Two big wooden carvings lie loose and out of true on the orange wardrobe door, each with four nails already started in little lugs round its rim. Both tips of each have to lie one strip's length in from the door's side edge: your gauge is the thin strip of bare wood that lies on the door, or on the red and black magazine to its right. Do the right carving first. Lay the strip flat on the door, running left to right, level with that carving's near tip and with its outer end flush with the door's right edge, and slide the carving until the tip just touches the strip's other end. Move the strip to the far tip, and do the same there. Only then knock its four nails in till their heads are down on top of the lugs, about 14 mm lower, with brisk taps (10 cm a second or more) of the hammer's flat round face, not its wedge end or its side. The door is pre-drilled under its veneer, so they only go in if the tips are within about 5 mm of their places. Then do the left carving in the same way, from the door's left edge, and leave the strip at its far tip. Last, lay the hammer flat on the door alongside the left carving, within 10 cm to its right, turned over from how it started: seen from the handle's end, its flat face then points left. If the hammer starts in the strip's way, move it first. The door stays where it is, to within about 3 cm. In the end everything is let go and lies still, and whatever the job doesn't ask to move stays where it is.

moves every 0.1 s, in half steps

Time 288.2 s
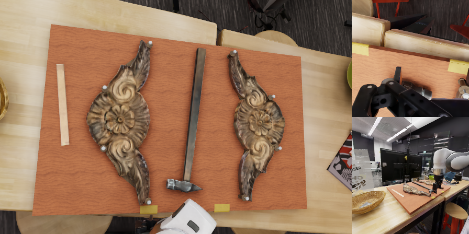C575 R537663211523597505403524494089e552575094

R476478522505498503460
R451456545511498507460
R431458564513496510460
R415470574512496511462
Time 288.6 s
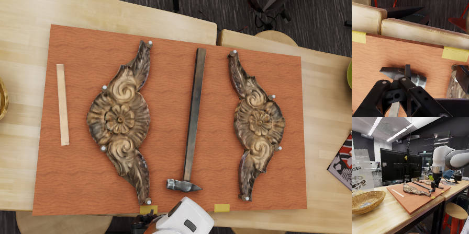C575 R532659217522597511403522493061e552574096

R410488576510498512472
R408498577509500511482
R408500577509500511492
R409500579507500512500
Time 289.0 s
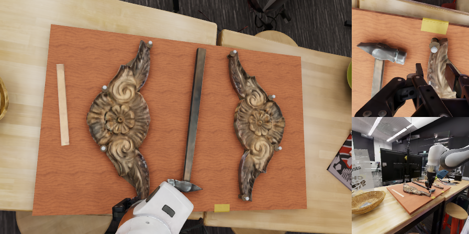C575 R521658226518597517402519492038e550569105

R409498579509500514500
R412498579509500514500
R413498580509500514500
R415498579510500512500
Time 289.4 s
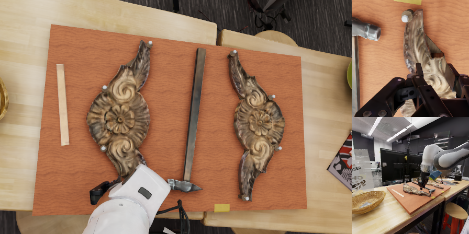C575 R509658236512597522401515491038e547565115

R417498582509500511500
R419498584510500510500
R421496587510500510500
R422496589512500508500
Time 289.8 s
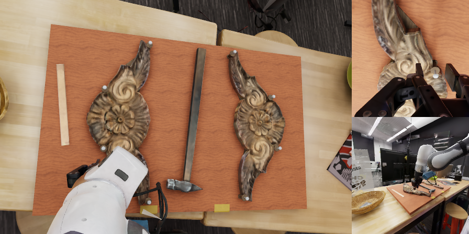C575 R497658246507596527401510490038e545563125

R425496589512500508500
R425496589512498508500
R424496590512498508500
R424496590512498508500
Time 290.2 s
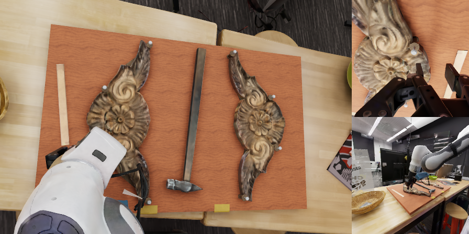C575 R486658256502594533401506489038e542562136

R426504586512500508500
R430512579512500508500
R440516572509500508500
R453512559508500507500
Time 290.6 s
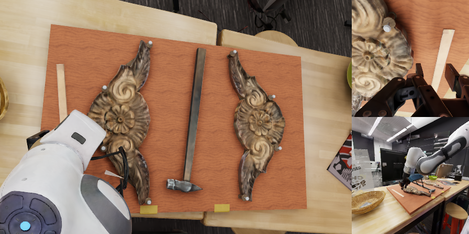C575 R477660265499593537401503488038e541562147

R465514549508500507500
R473514540507500505500
R480514532507500505500
R483512529505500503500
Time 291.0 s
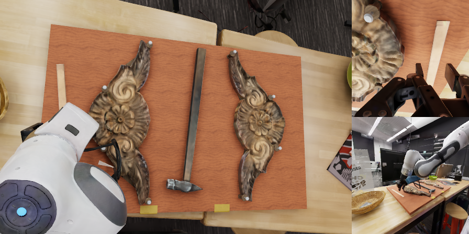C575 R474664268497592539401502488038e541563154

R486510527505500503500
R486508527505500503500
R486508524505502503500
R486508524507502502500
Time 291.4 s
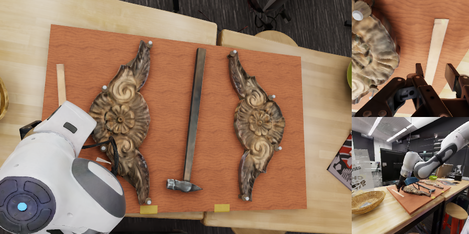C575 R472666270496592540401501487038e541563157

R489504522505502503500
R492500519
R495496517
R497492515
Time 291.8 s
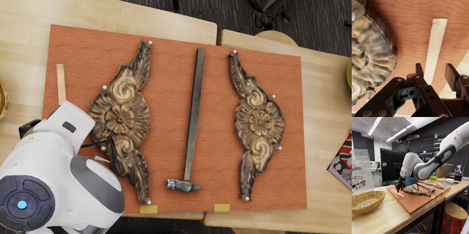C575 R471667271495591540401500488038e541564159

R497492515
R497494513
R499498508
R498500504
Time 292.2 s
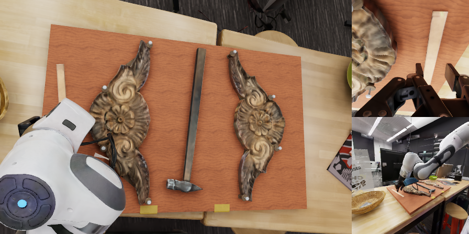C575 R471666272495591542401500488038e541564159

hold
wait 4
R500506500
R500512500
R499518498
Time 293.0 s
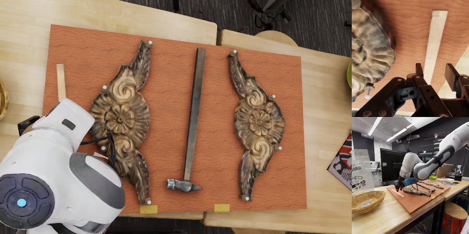C575 R471667273495591542401500488038e541564160

R497520497
R497522497
R497522497
R497524497
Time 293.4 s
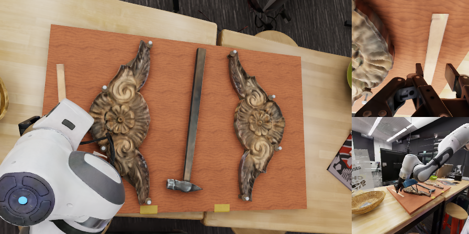C575 R470669273495591542401500488038e541564162

R497522497
R499520496
R499520496
R501518494
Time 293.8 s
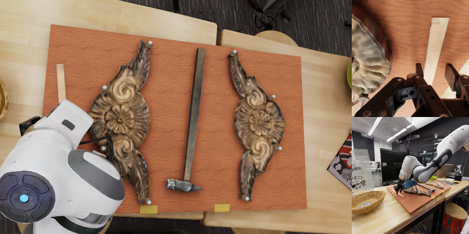C575 R470672273495591542401500488038e541565164

R501516494
R502514496
R503512495
R503512495
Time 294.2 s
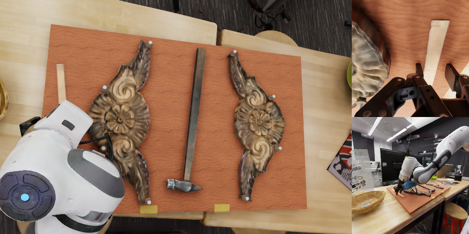C575 R469674273495591542401500488038e541565165

R503512495
R503514495
R505516493
R505516493
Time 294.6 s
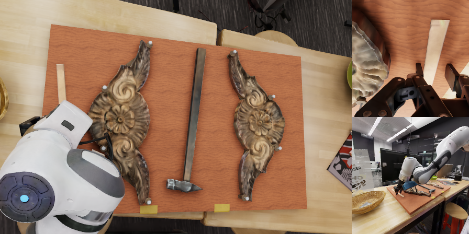C575 R469674273495590542401500488038e541565165

R505516493
R505516493
R505516493
R505516493
R507516492
R500500500500500500500
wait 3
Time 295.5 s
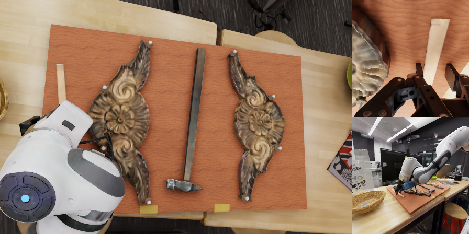C575 R469674273495590543401500488038e541565165

R500502500500500500462
R500504500500500500462
R499504498500500500465
R496506495500500500475
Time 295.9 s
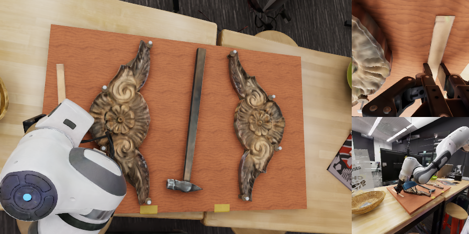C575 R470673274495590543401500488017e541565165

R495506494500500500483
R495506494498500501483
R495484494497500500483
R495462494
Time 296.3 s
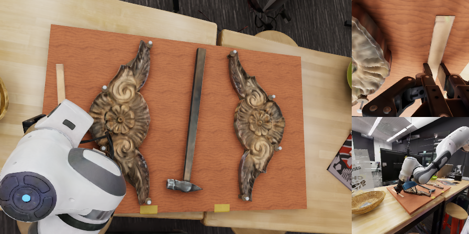C575 R470673274495590543401500488017e541565165

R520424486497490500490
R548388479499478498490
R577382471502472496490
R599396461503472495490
